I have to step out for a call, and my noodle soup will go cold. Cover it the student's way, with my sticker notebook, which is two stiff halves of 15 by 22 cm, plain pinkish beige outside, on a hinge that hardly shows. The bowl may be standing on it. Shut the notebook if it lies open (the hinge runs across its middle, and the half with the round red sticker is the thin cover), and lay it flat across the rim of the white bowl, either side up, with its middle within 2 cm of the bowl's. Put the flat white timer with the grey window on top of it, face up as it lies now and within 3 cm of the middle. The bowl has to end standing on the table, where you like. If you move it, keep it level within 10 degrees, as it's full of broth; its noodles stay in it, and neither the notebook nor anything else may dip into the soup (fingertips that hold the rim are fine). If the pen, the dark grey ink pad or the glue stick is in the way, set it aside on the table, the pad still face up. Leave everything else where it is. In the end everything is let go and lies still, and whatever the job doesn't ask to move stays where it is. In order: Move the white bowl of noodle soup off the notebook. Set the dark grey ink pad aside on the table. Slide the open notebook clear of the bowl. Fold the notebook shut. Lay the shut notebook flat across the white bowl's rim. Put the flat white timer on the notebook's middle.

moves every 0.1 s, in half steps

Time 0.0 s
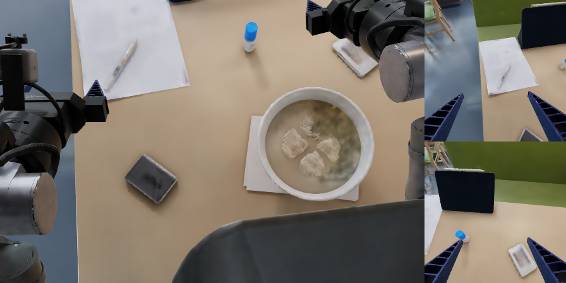C575 R553665357479560577597500526103e576651250 L442666319500561579600498502103e446658214

R507502481487504509487 L524502494487506493487
R514504463473508516487 L547502491473512484487
R519496461471510518480e538482525 L554496494471514482480e451478574
R517496461473510520486e548480523 L552496494473514482486e446472566
R519500459471510518481 L551502490471514484479
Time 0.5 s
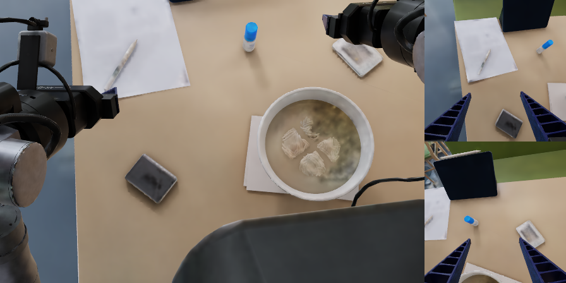C575 R556666346474573563596521516075e581648255 L454667316518577561598482493076e438654227

R517500459471510518487 L555500490469514482485
R519500457471510518481e537480514 L559500490471514482480e460464557
R521504452469510520486e549480507 L559502490471514482486e447458548
R526510446473510516481 L563510488473514486481
R526514444477508514487 L565510488477510488487
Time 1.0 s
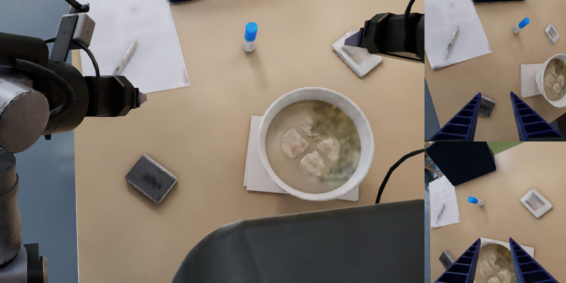C575 R559667335466582546593538502047e588645257 L469668313536585539593466489048e433647240

R523512450481506511494e557488478 L563510486479508487493e498482526
R529514448484506507494e556492466 L559514486485508493494
R528520442488504505495 L561518488492506497495
R528522438488504507500 L571518485492504495500
R519514461492504505500e537496461 L545510491494502496500e484488507
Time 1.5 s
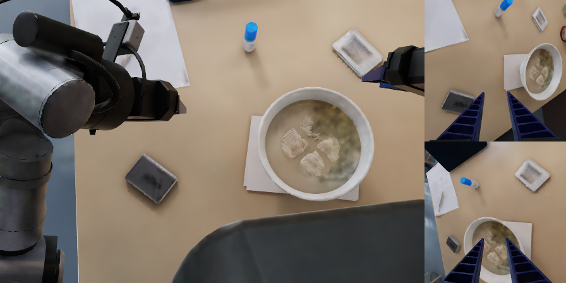C575 R565670320460584536589546493036e598645248 L486672309544586525590457489038e437646244

R521514460e543494453 L543512491498502496500e476486506
R522520446498500500500 L551520488498502500500
R528526436 L569522481
R519514463e535490450 L545512489e497492508
R517514461498502502500e542480445 L545512489498502498500e489488511
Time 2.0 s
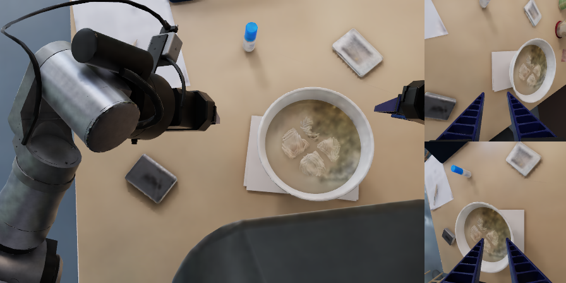C575 R570675308459584535588547491036e607644233 L500676306546586522589455489038e436644246

R524522446 L553520488498502500500
R526524442496502500500 L565520484496504498500
R517514461e527480450 L543512489e503492512
R507520480e530474464 L530518498e493490511
R501528486498500500500 L522526502
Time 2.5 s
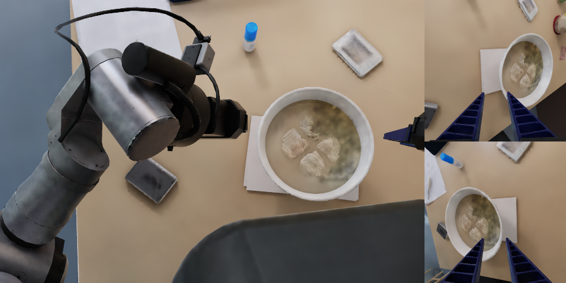C575 R574680298459585534588547489036e613640220 L511681303547586520588454488038e438643248

R497526488 L524524500
R499522492e511490485 L522518500
R497518492e515486487 L518514501e498496506
R499516492 L514512499e494492506
R500512494 L508510501
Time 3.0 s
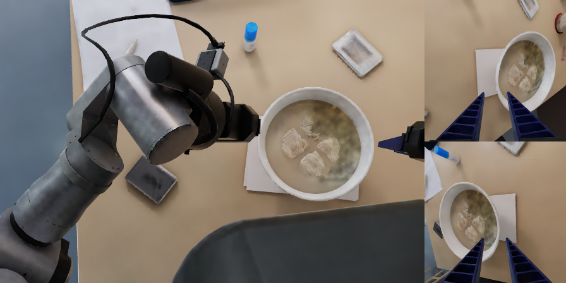C575 R574684296458585533587547489036e614639217 L516685303547586520588454488038e439643249

R502510496 L506508502
R500510496498500500500 L508506501
R500510496 L510508501500500498500
R500510496 L512508501
R500508498 L506506500
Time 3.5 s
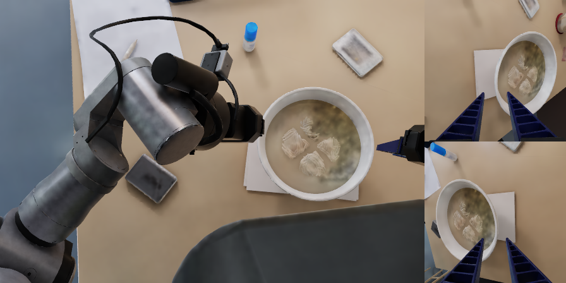C575 R574687295458585532587547489036e614639216 L518687304548586520588454488038e440644249

R500504498 Le496494504
Le494494504
hold
hold
hold
R492516505 L508516503
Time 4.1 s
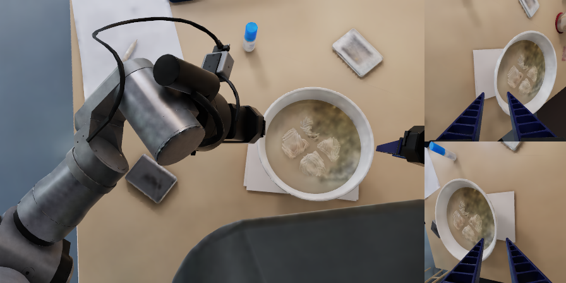C575 R574687295459585532588547489036e613639216 L518688304548586520588454488038e440643249

R487530509 L516528505
R485530509 L518530501
R489522509 L514526499
R490516507 L512520499
R492514505 L512516499e501494508
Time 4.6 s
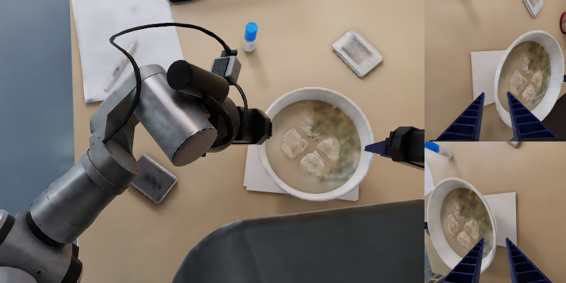C575 R571694297459585532587547488036e611642216 L522694305548585520588454489038e442644249

R492510505 L508512499e497492510
R494508506 L502510502
R494508506 L504510502
R494510504 L506510502
R494510504 L510510501
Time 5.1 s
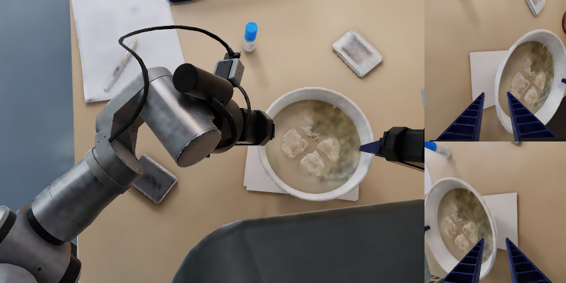C575 R570696298459585532587547488036e610642217 L523696305548586520588454489038e442643250

R496506504 L508508501
R496502504500500502463 L504502500500502500463e495492508
R498500504500500500463 L502500500500500500463e493490509
R498498502500500500479 L498500502500500500478
R502500502500500500495 L496502500500500502495
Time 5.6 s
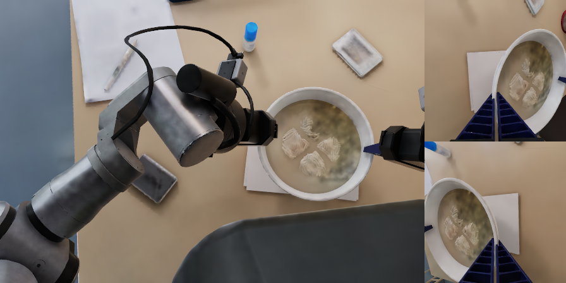C575 R569697298458585532587548488005e609643217 L524697305548585520588453488006e442643251

R502500500500500500495 L496502500500500502495
R502500500500500500495 L496502502500500502495
L496502502
L496502500
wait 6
R500486502 L496488502
R500472502 L496476502
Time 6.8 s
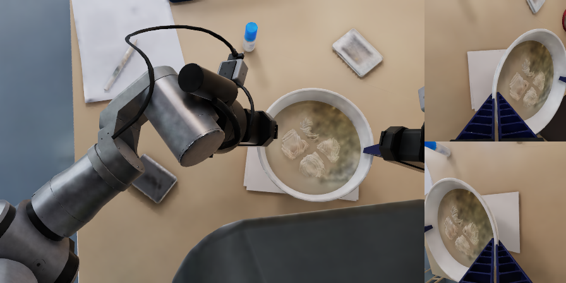C575 R569696298458585531587548488005e609643218 L524696304548586519588454488006e442642252

R487470517 L483472517
R472474532 L468476532
R459484541 L455486541
R455492543 L451494545
R453496545 L449496546
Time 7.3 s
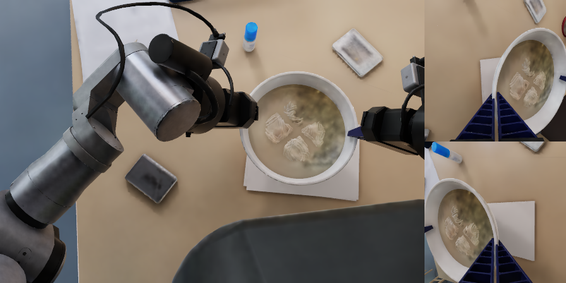C575 R560692305458585532587548488005e607644228 L515692312548586519588454488006e438638254

R451496545 L449496548
R453496545 L449496548
R453496543 L449496546
R453496543 L449496546
R453494543 L449496548
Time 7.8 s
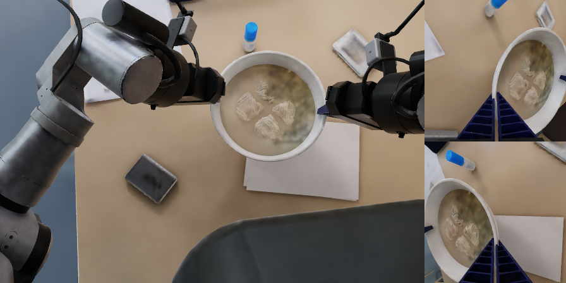C575 R548693315458585532587548488005e601647239 L503693321548586519588454488006e435635256

R453494543 L449496548
R451496545 L449496548
R451496545 L447496550
R451494545 L449494550
R451494545 L449494550
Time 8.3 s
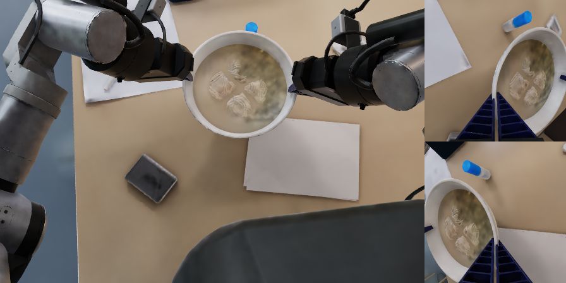C575 R536693325458585532587547488005e592646251 L491693331548586518588454487006e434629261

R455494541 L451494545
R472494528 L470494532
R478498524 L476498528
R478502524 L474502528
R478502524 L474502530
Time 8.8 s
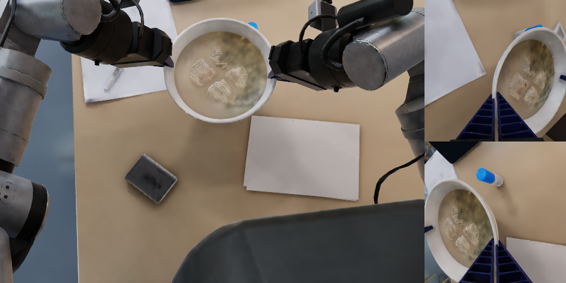C575 R527693333458585532587548488005e585645258 L481693339548586518588454488006e437624265

R489500515 L487500521
R497506508 L493506515
R499512508 L495512512
R498512506 L495512510
R500506506 L497506510
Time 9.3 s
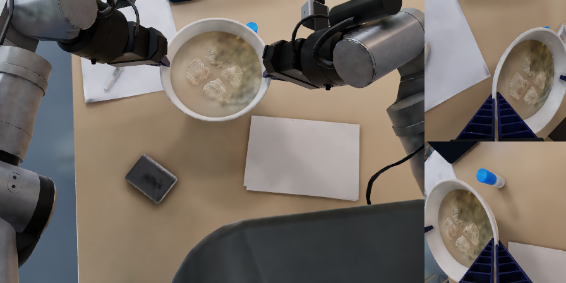C575 R525696334458585532587548488005e583645259 L480696340548586518588454488006e439623267

R502504506 L499504510
R502506504 L499506510
R502508504 L499508510
R502510504 L499508508
R502506504 L499504508
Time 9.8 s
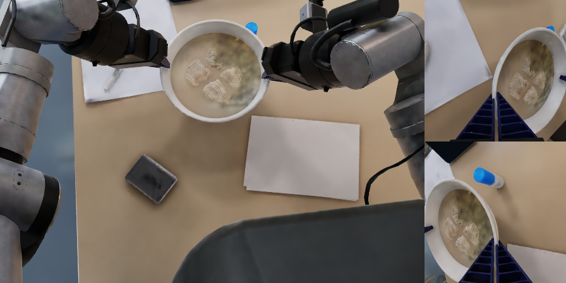C575 R525698334458585532587548488005e583645259 L480698340548586518588454488006e440623267

R502502502 L501502508
R504500502 L501500508
R502498504 L501498508
R502498504 L499496508
R502498504 L499496508
R502498504 L499496508
R502498504 L499496508
R502498502 L499498508
R502498502500500500531 L499498508502498498531
R502498504500500500531 L499496508502498498531
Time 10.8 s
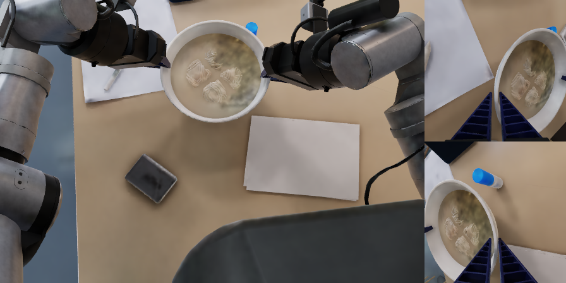C575 R525698335458585532587548488022e583645259 L479699341547586519588454489022e440623267

R500498500500500500522 L504496506502500498522
L510496503502500498505
L508498501
L506500500
hold
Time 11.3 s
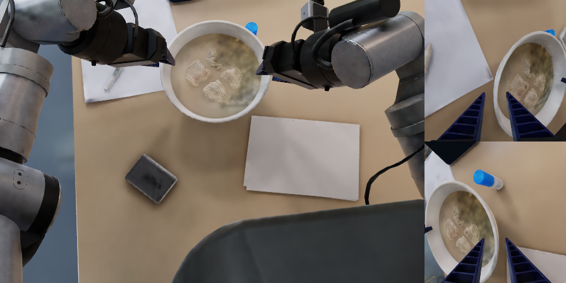C575 R525698335458585532587548488035e584645259 L479699341548586520588454489035e439623267

R519464485 L481464491
R538426469 L459426483
R548436473508484495506 L458440467496488506508
R548468471512470493506 L477468451491476511508
R548494473509468491509 L490494443489474513512
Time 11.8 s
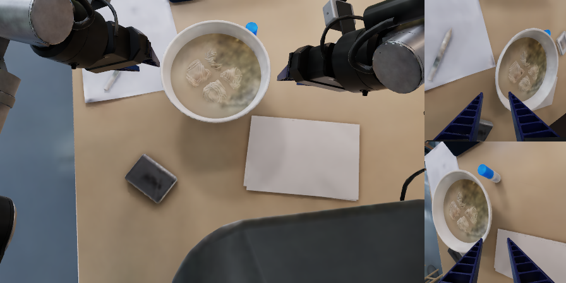C575 R534688328457585530589545500040e592644256 L472688335543588521590456501042e427625260

R543506479507466491506 L494506446489472513508
R539510479507466491509 L498512446489474513511
R541512479509468491506 L496510448489474513508
R541510479509466491508 L496510448489472513512
R539508479509466491506 L494512446489470513509
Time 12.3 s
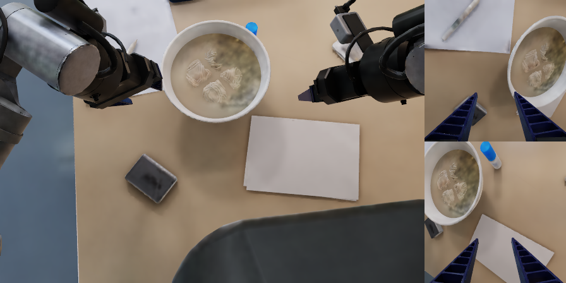C575 R546690321455587521586536536055e602640253 L471690320525595520589469533062e422630253

R541510481507468491509 L494512446487472513512
R539512479507468491506 L494510448487472513508
R541512479509468491509 L496512448489472513511
R539512477507466491506e533478488 L500516446489472511508
R537510477507466491509e532476492 L502522444487472511511
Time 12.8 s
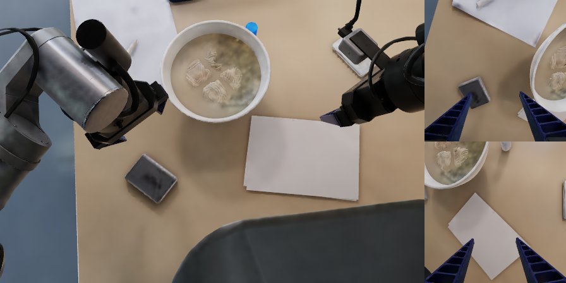C575 R556693315456589514573526564069e609636250 L469693307509599514578484560079e422633250

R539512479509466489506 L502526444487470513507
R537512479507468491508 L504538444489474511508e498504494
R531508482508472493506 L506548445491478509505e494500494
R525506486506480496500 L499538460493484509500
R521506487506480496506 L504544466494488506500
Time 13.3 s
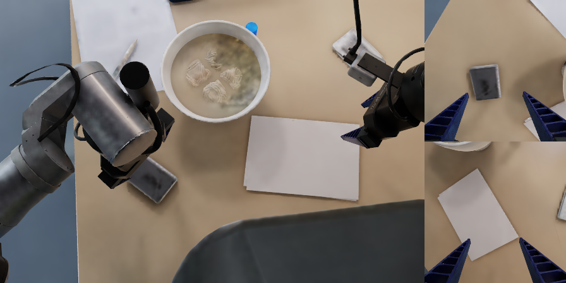C575 R565695311459591509555517582080e615632247 L470703295499600506564496576088e423635248

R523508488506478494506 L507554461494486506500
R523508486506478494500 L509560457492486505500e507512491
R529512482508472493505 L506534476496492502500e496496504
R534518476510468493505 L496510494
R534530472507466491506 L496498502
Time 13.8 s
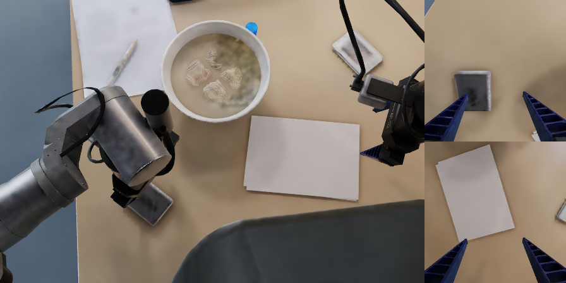C575 R572698307463593506536508593089e618630244 L472711289496600503559500581088e424637247

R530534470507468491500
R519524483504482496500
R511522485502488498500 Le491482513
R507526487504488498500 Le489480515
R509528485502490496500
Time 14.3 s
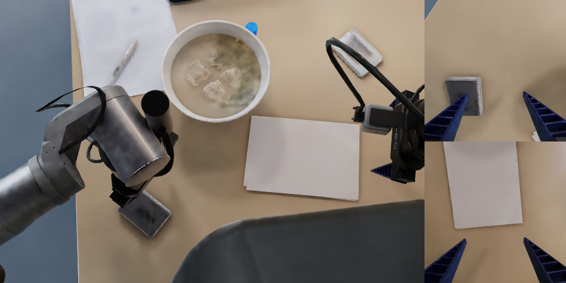C575 R577706301467594503517503599092e620629240 L471711289495600503558500581088e423635248

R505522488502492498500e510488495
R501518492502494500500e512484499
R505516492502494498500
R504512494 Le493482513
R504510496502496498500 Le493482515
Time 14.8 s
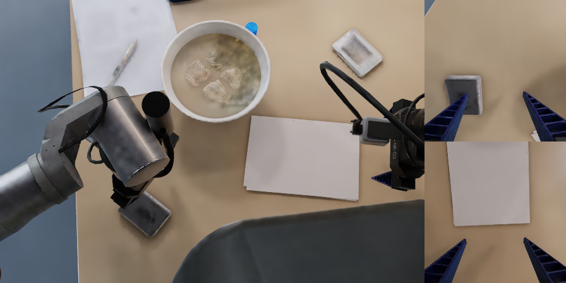C575 R578710299468595502512502599092e622627239 L472711289496600503558500581088e422634249

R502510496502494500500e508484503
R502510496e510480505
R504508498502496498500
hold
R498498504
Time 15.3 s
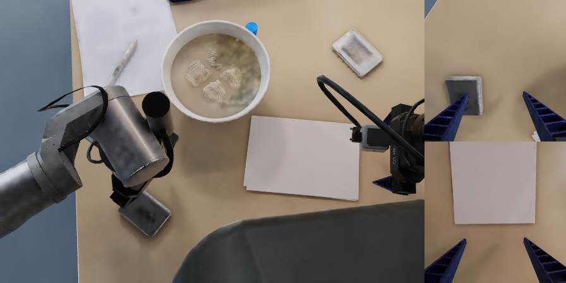C575 R578712298469595502509501600092e623625239 L472711289495600503558500581088e421633249

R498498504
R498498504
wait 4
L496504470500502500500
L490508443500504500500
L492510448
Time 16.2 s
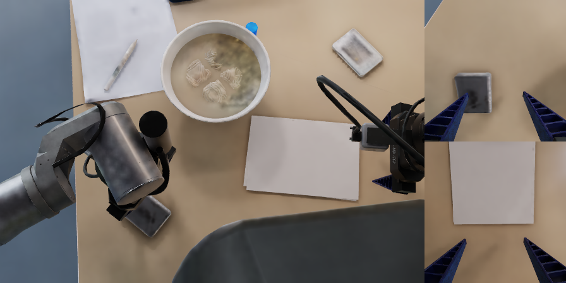C575 R578712298469595502509500600092e623625239 L470712282495600503560500580088e418633246

L494508448498504500500
L492508438
L492508446
L497520478
L498534496
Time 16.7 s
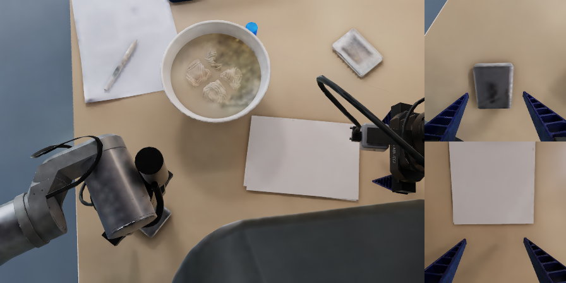C575 R578712298469595502509500600092e623625239 L469715273495600503561501580088e415634241

L500534496
L502526496
L502514498500502500463
L500506498500502500463
L502502500500500500476
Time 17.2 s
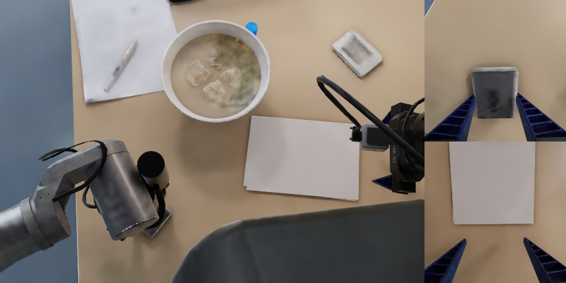C575 R578712298469595502509500600092e623625239 L469719273495600503561501579062e415636239

L502502500500500500489
L502502498500500500489
L500502498500500500489
L497472488500494500490
L492440476500488500490
L487454461500480500490
L482484445500474498490
